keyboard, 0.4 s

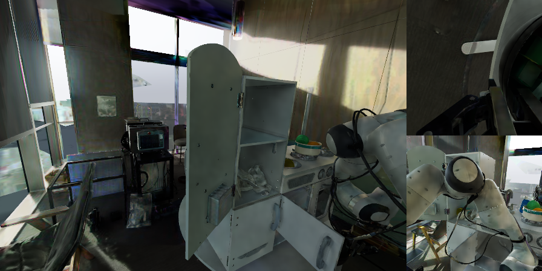R 714 682 622, -12 99 12, -75 -17 64, 17. Camera 759, 1 23 97, 100 -3 0

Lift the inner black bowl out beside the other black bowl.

> a1 x1
